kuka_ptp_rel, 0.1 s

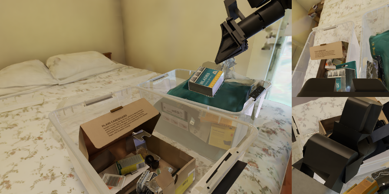R joints 36 95 114 -56 2 39, 272 -334 340, 45 -67 -59, -86 -14 -49, 2. Camera 794 -103 462, -60 -68 -42, -74 68 -3

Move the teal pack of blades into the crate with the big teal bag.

PTP_REL {A1 -1.69, A2 -1.65, A3 -2.16, A4 -0.42, A5 -0.71, A6 -0.50}
GRIP(0.0)
